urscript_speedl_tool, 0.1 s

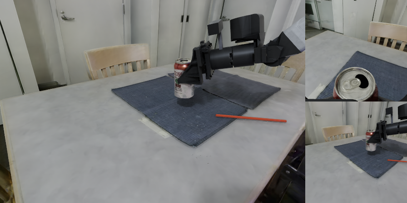R 109 187 527, -86 29 42, 42 -7 91, 63. Camera 310, 2 47 88, 100 -4 0

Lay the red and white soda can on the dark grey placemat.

speedl(in_tool([-0.068, 0.137, -0.108, -0.16, -0.81, -0.36]), a=5)
rq_move(54)
